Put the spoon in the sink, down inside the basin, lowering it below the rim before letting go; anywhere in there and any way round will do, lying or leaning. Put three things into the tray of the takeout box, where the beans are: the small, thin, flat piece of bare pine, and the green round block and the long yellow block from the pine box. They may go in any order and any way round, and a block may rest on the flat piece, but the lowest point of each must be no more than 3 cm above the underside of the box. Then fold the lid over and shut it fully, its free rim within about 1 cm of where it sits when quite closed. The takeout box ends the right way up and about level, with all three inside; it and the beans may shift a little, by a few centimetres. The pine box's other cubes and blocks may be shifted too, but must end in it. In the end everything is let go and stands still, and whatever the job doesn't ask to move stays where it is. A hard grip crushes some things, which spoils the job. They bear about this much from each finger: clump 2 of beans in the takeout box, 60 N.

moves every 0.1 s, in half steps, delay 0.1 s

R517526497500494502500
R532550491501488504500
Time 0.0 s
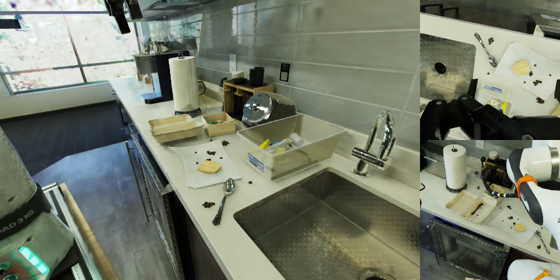C527 R460496373522597488441523578088e371440287

R559596486503478509500
R583630477502470512500
R594652471502464512500
R596660472502462514500
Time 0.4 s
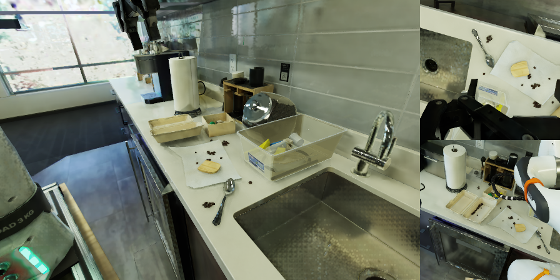C527 R470510371518598492432519571088e376437289

R594660471502462514500
R594658473502460514500
R596658474502460512500
R598658474502460512500
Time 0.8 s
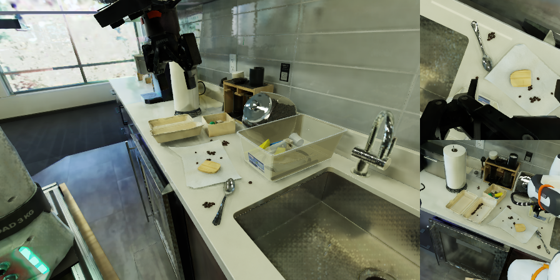C527 R483534367512599497419511557088e389430297

R594662473500460514500
R589666475500458514500
R581668479500462514500
R575668488500466512500
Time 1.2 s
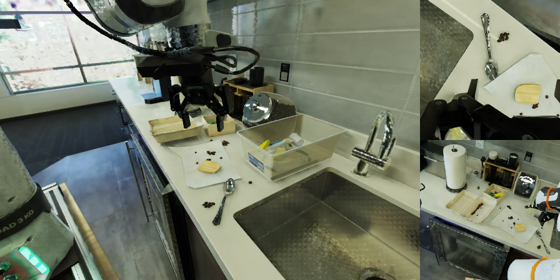C527 R494554363506600500410505543088e406427308

R560652496498474510500
R547636500497480506500
R532602501497486504500
R524572504498488502500
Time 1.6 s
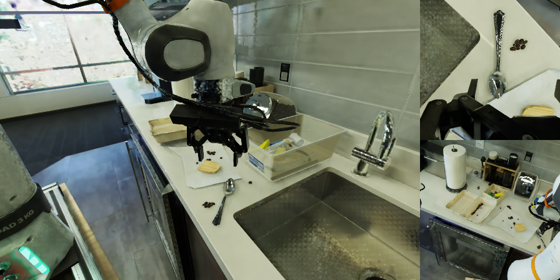C527 R501576361500600501405500532088e426429325

R515538505500492500500
R511514506
R507500507
R505496507
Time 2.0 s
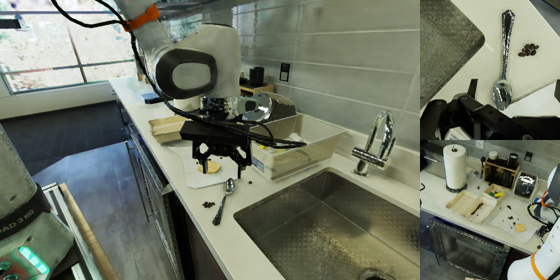C527 R503583361499600499404500529088e433432333

R503496505
R501496504
R499498504
hold
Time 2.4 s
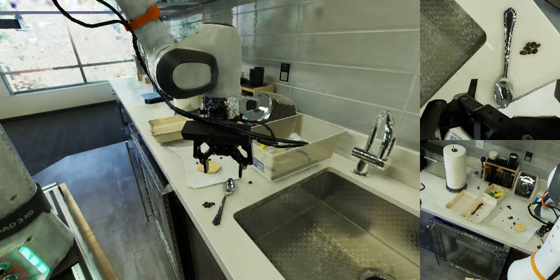C527 R504583361500600500404500528088e433432333

hold
hold
hold
hold
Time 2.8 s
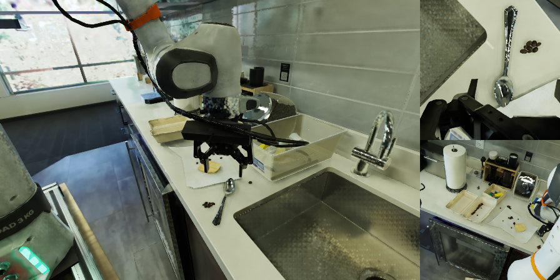C527 R504583362500600500404500528088e433432333

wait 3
R498510500500500500489
R498520500500500500489
R500538498500500500473
R502554498498500500481
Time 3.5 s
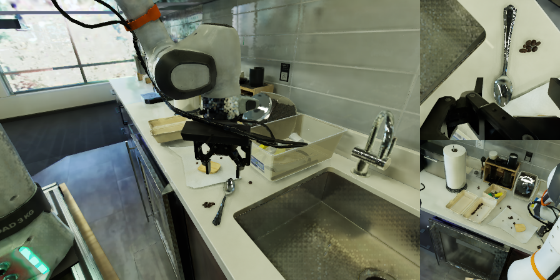C527 R503584362500600501404500528075e434433334

R505564495498500502467
R507570493496500501477
R511582494498500502483
R515592496498500500493
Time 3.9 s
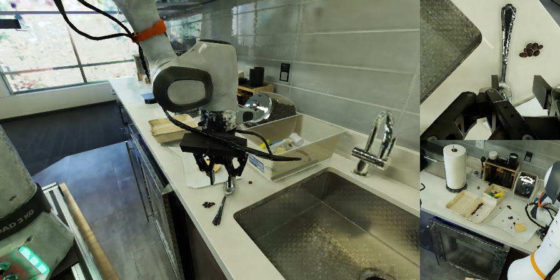C527 R502591362500600501404500528044e438435338

R516582499498500502495
R514570498
R516546501
R516528503
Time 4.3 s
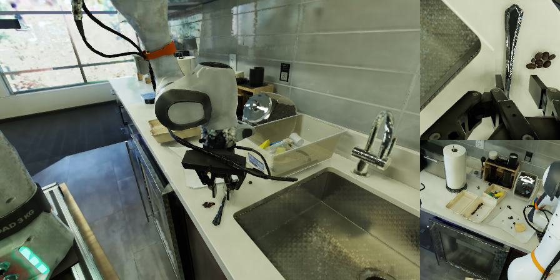C527 R502602361500600500404500528037e445441343

R513516504
R512510504
R510510502500500500464
R510510502500500500464
